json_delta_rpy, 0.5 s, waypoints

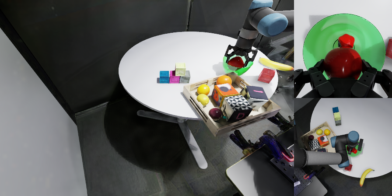R 571 -167 72, 0 1 -100, -83 -56 0, 76. Camera 126 542 548, 66 -23 -71, -41 -91 -8

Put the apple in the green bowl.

{"arm": {"position": {"x": 0.8, "y": -0.7, "z": 5.1}, "rotation": {"roll": -0.3, "pitch": -0.2, "yaw": 0.0}, "grip": 1.00}}
